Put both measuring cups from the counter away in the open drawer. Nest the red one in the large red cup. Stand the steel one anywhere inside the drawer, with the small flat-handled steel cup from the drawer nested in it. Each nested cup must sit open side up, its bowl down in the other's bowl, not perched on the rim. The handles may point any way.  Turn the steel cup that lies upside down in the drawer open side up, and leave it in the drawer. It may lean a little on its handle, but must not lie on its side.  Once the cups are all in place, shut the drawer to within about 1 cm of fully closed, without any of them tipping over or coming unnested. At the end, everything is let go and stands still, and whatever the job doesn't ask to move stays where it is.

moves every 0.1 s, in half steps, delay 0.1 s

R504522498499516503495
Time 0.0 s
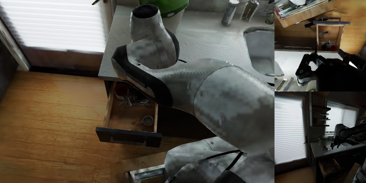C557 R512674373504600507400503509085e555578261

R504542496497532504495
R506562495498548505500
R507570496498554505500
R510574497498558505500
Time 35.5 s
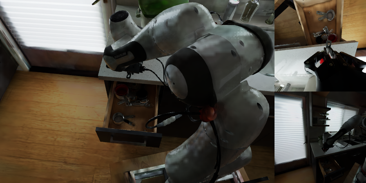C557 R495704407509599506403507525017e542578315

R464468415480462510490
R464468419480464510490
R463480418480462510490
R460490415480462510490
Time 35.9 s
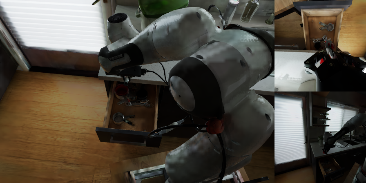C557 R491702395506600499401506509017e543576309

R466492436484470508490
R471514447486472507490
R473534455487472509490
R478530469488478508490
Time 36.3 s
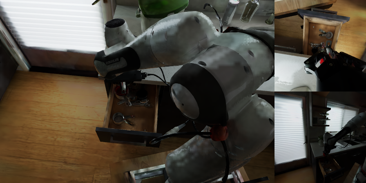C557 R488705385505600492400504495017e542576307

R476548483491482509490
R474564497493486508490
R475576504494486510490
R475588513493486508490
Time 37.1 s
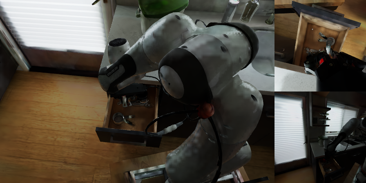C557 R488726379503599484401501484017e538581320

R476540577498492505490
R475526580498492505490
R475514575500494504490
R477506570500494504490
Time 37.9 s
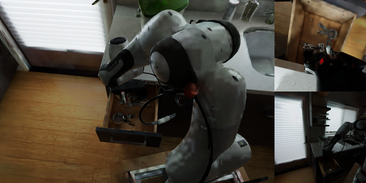C557 R485734391502599485401499483017e535587332

R488498544496494502490
R489498541496494502490
R489496537496494502490
R491496531498494501490
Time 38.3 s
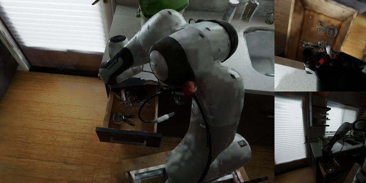C557 R485734393501599485401499483017e535588333

R491496527498494501490
R492496524498494501490
R493496521498494501490
R491494522498494501490
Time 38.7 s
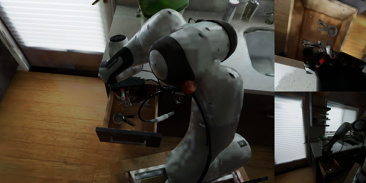C557 R484734394502599485402499482017e535589334

R493496521498494501490
R496498515
R497500508
hold
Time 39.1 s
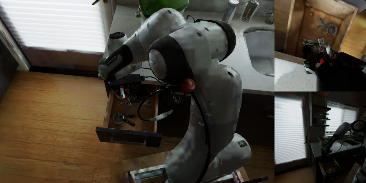C557 R484733397502599484402498480017e535590335

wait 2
R500498496
R500498496
R500498496
R500498496
R500498496
R500498496
R500498496
R499510503
R498522510
R496536518
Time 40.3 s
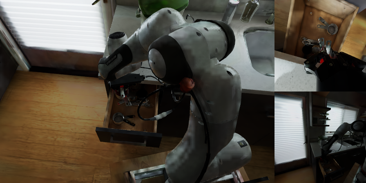C557 R484734397502599484402498480017e534590336

R495544525
R494540528
R493540526505502502490
R495538521511502504490
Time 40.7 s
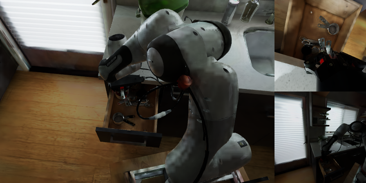C557 R484738398502598483402499479017e534592338

R495536516513504503490
R496528511510504502490
R499526507510504502490
R498524505510506502490
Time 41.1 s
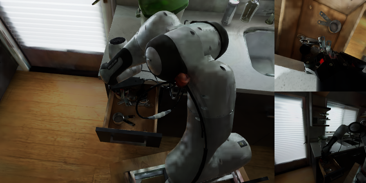C557 R483742399501599486403498478017e533594340

R500526504512506501490
R499528503512506501490
R499524503511506499490
R500518504509506500490
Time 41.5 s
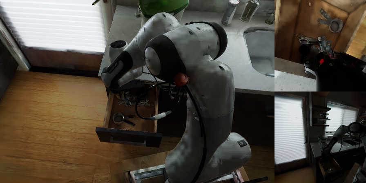C557 R483744399500599489403498477017e533595341

R499512507506506499490
R500508509506506499490
R500508509504506500490
R499508507504506500519
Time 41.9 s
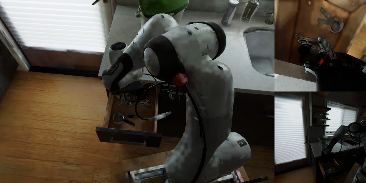C557 R483745398500600490403498477017e532595341

R498508505504506500519
R499508503502504499519
R500504500502502499511
hold
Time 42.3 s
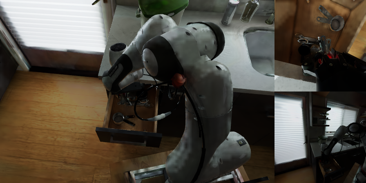C557 R483746399500600492402499480036e531595341

hold
hold
hold
R501468488499506503500
R503436479497510504500
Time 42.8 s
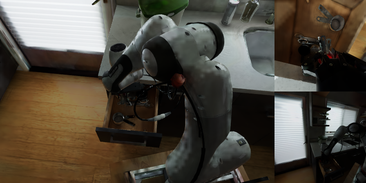C557 R483746399500600493402499480036e531595340

R507432470497526508500
R513436460495538512500
R520448454492546515508
R524460454493550517508
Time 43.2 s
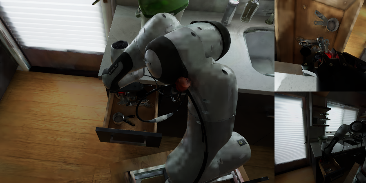C557 R483740397496600493400496493037e533591336

R523468457493552517506
R522470460493554517500
R519470462493554517500
R518470464494554519500
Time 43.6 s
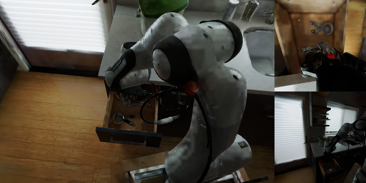C557 R487737393486599491403488519045e537587332

R519470466494554519500
R520472468493552517500
R520472472493552517500
R519474475493550517500
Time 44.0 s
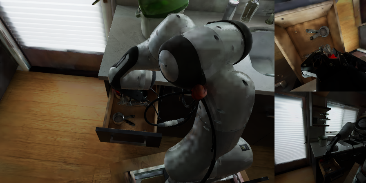C557 R489735388475597494415481549045e540584328

R517476480494550519507
R518478482494548519507
R518482487494546519505
R517482489494546519500
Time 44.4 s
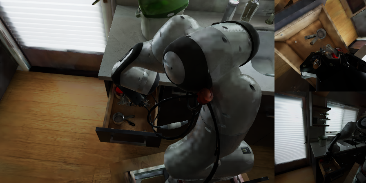C557 R491734386467594497431478569052e542583326

R514484493494546519500
R513486496495546521500
R513488498495546521507
R512490501495546521507
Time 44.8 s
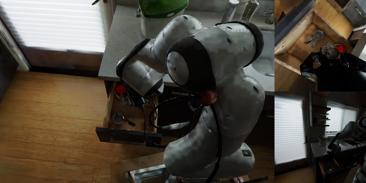C557 R494734385458590503457477587053e544582325

R512492505496546522505
R509492509496546522500
R506496513496546524500
R503498514496546524500
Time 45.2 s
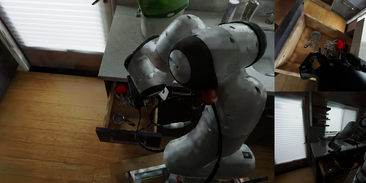C557 R497734385453587511480478595058e545582325

R499504516497544526500
R497506521498544528500
R497510530499546530500
R501512538501548529500
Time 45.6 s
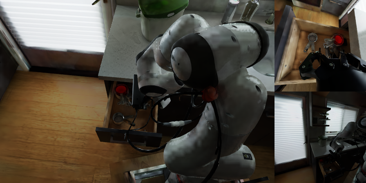C557 R498736385448583520507481598058e546582327

R503514546501548529500
R503518550503548528500
R503518550504546525500
R502516548504542522500
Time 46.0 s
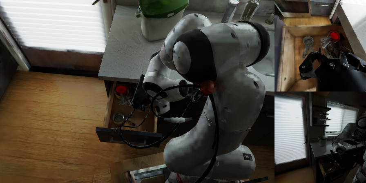C557 R500738388445577531533486593058e548584331

R500514545504536518500
R499506538504524513500
R499504538506522513500
R500502540506522513500
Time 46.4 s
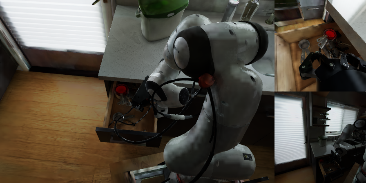C557 R500741390445573539549491587058e550587334

R503504541506526513500
R504506538506526513500
R502504535506518508500
R501500529507512505500
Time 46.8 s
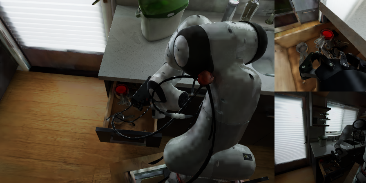C557 R501742392445571545560495580058e550588336

R500498527508506503500
R500494527508504503500
R500494527509504500500
R500494527509504500500
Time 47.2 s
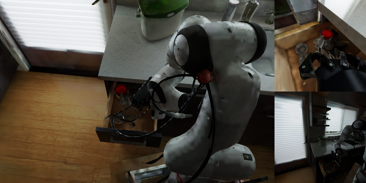C557 R501743393445570546561495579058e551588337

R499496521507504501500
R497498513
R496500506
R496500500
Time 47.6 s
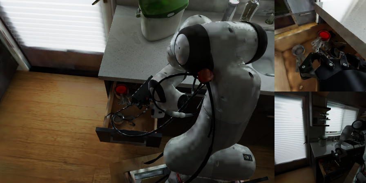C557 R502742396446568550563493578058e551589338

R495498498
R494498496
R496498497
hold
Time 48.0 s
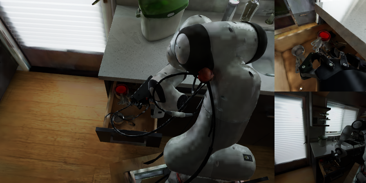C557 R501742396446568550562493578058e552589338

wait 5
R498514514499502503500
R494530528500506504500
R492544542499508507500
R490556547500510509500
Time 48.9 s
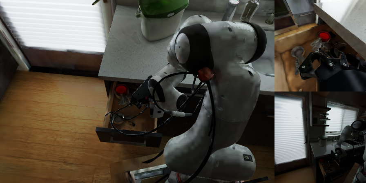C557 R500743398446567550563494577058e552590340

R495552538499508507500
R492550533498504505500
R488542530497502504500
R488530526
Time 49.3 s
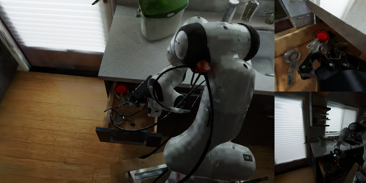C557 R498749403445566552567497575058e553596346

R485524523496500502500
R485522519495498503500
R485522514495498503500
R486520507494498501500e480516514
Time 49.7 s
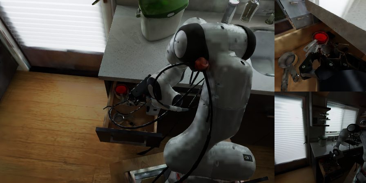C557 R497751406445565553568498574058e553599350

R484522504491490496500e475514513
R483524502491484491500
R487520502491484491500
R491520500490478485500
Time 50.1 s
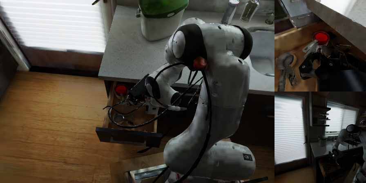C557 R495753408444566549564497577058e552601351

R496522496491470478500
R498518496491476482500
R497514499494486487500
R498514496495494494500
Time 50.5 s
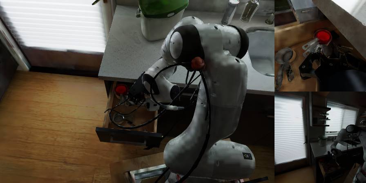C557 R494754408444571542555494583058e551602352

R500514496494496496500
R502514495494498496500
R503514496495498498500
R501510497
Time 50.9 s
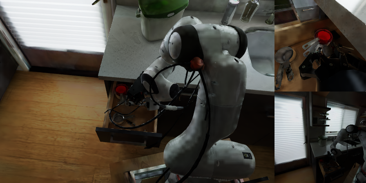C557 R494754407444572541554494584058e550602352

R499506498
hold
hold
hold
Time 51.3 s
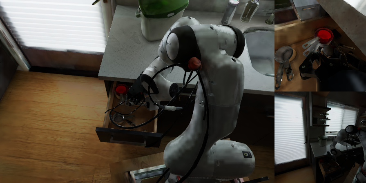C557 R494755407444573539553495585058e549602352

hold
hold
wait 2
R500498500500500500460
R500498500500500500460
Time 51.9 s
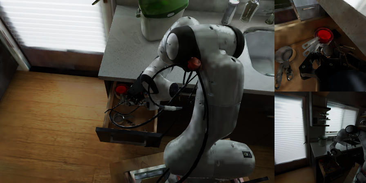C557 R494755407445573539553495584057e549602352

R500498500500500500460
R500498500500500500460
R500498500500500500460
R500498500500500500460
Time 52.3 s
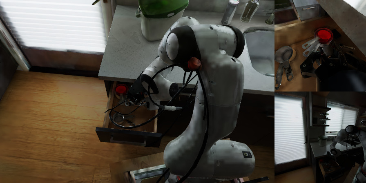C557 R494755407445573539553495584050e549602352

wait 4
R499494498502504504490
R498490496503510510490
R498486496504514513490
R499482494506518517490
R499478494507518519490
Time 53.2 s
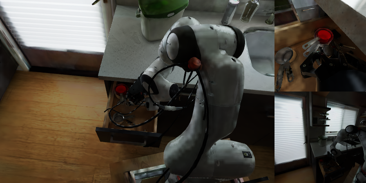C557 R494755407444572541556497583050e549602352

R501474493508518521490
R501472493512514514490
R500468496514512511490
R500466496519510506490
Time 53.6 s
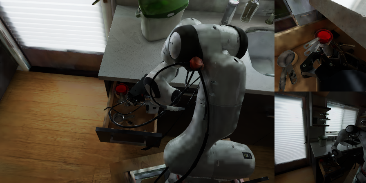C557 R494754406442567545562501578050e551602352

R500462496521508503490
R502462495523506502490
R503462496524506499490
R505466497519502493490
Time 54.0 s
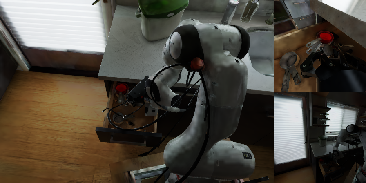C557 R493752405442563552565498576050e551600350

R507470496513500487490
R507472496508498480490
R506476495503496474490
R507478492499494471490
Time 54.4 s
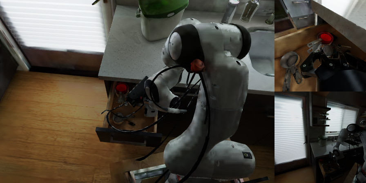C557 R493750404444564553564493576050e549598348

R506480495498492470490e454470462
R510482488500488473490e457472463
R515486481504486476490
R521488470504482480490
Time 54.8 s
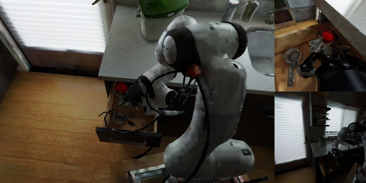C557 R494748402450572548559488580050e545595344

R528492462506480481490
R538494454507482483490
R542494450509486487490
R544492445511492490490e489470461
